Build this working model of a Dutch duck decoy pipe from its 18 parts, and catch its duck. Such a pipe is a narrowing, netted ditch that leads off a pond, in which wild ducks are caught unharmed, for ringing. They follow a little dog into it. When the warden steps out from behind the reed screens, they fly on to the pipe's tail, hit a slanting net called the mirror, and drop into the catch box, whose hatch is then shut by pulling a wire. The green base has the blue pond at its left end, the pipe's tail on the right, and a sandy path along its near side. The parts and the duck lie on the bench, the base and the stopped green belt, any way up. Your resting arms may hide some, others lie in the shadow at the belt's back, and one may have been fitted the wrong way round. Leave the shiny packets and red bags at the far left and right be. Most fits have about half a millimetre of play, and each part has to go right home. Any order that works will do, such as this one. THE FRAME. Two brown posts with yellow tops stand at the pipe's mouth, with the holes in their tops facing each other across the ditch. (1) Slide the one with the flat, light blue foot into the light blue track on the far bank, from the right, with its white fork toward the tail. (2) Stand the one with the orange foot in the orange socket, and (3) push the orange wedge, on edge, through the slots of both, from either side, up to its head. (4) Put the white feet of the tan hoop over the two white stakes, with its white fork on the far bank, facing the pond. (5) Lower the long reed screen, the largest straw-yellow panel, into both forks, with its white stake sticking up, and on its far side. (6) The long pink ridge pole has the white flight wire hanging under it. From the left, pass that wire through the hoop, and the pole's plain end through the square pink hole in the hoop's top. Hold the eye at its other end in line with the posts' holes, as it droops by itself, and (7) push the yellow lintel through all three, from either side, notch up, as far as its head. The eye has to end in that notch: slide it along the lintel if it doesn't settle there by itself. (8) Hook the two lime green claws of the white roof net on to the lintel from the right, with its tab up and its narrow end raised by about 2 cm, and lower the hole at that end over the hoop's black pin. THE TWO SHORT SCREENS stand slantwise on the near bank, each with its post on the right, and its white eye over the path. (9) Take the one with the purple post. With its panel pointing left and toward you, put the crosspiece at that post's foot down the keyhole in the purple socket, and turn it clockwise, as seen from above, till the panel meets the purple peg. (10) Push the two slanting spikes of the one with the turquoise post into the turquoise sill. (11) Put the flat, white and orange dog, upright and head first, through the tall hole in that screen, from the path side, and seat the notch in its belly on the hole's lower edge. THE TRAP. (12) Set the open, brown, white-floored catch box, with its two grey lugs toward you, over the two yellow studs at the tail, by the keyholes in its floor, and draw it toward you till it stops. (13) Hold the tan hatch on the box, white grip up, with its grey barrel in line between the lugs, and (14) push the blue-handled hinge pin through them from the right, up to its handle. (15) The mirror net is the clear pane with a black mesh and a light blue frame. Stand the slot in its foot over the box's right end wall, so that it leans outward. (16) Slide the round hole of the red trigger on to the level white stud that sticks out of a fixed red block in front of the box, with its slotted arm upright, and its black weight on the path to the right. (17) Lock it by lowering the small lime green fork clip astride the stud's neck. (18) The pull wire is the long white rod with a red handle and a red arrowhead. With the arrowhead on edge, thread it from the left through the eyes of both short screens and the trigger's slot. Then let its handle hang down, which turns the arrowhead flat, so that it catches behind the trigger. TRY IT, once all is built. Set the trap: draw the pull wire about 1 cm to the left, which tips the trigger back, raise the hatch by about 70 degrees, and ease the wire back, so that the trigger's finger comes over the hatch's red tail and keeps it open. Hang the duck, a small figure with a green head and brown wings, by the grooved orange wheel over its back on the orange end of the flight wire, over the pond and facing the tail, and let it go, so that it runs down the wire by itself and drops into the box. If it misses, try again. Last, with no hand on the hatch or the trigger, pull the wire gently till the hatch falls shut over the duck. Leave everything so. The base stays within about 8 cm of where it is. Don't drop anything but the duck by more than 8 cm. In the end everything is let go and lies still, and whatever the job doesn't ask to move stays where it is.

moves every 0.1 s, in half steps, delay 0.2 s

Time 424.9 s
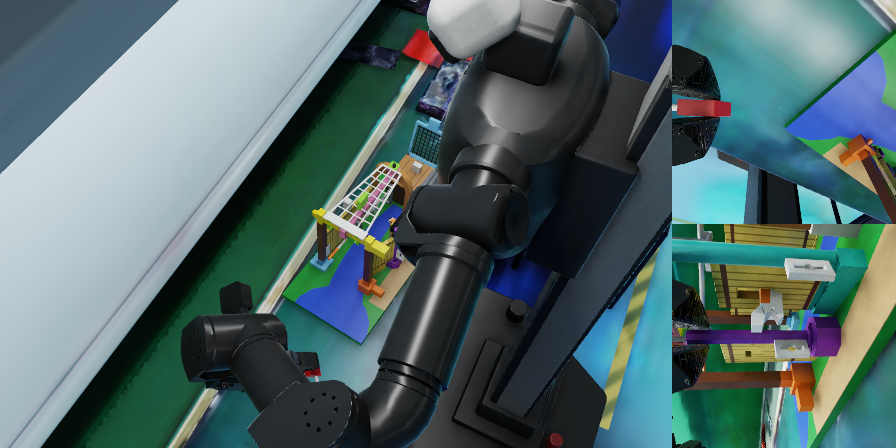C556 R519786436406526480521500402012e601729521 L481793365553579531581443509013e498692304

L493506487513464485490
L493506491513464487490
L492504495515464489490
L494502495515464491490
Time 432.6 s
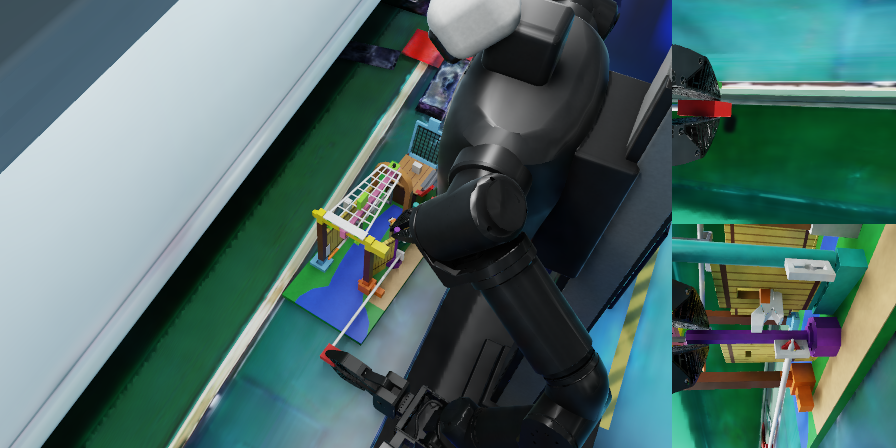C556 R519786436406526480521500402012e601729521 L486805378418504557496400501013e572724325

Le493498491
hold
hold
hold
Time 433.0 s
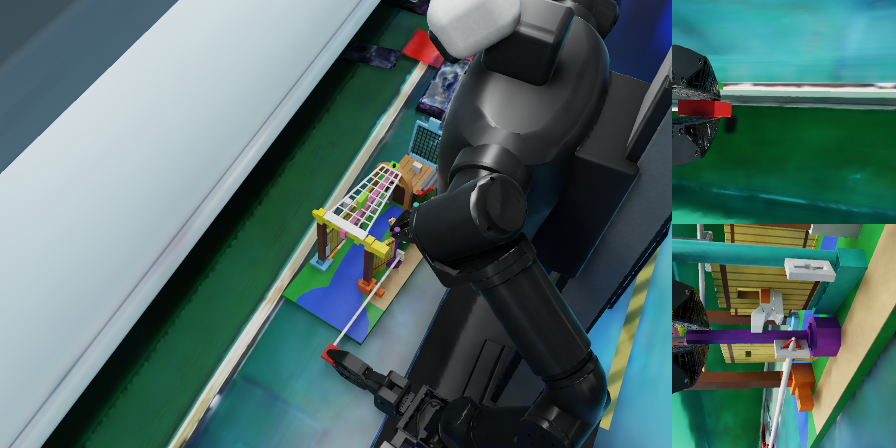C556 R519786436406526480521500402012e601729521 L487805378418504557496400501013e572724324

L502500502
L502500504
L507500513
L512500519
L516500521
L514500519e498498496
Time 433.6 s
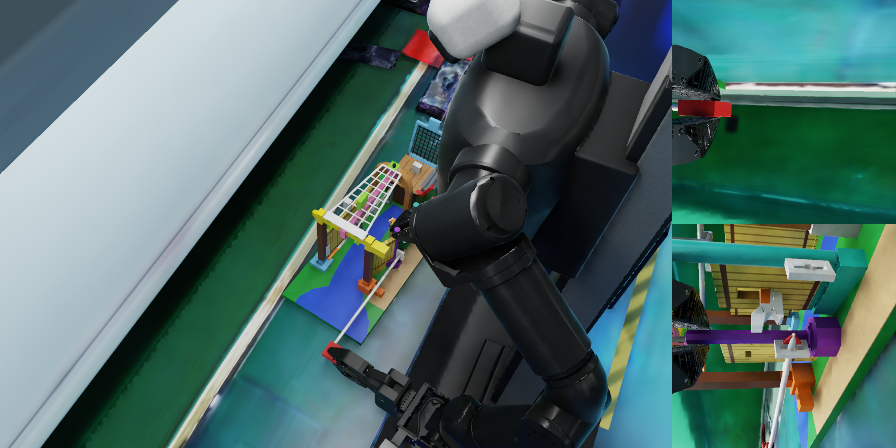C556 R519786436406526480521500402012e601729521 L487805380418504557496400501013e572724324

L514500519e495498493
L518500524
L516500523
L516500523
